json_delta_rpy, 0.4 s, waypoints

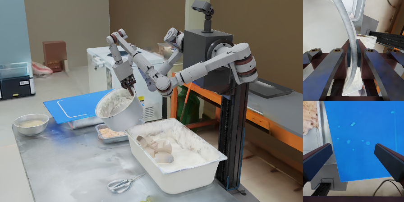R 392 -402 180, 26 3 -97, 0 -100 -3, 78. L 452 38 338, -38 -9 -92, -89 -22 39, 8. Camera 943 1677 915, -32 -88 -34, -94 34 0

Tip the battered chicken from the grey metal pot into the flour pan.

{"right": {"position": {"x": 0.2, "y": -0.1, "z": -0.2}}, "left": {"position": {"x": 97.1, "y": 5.3, "z": -60.9}, "rotation": {"roll": 2.9, "pitch": -10.9, "yaw": 22.0}, "grip": 0.00}}
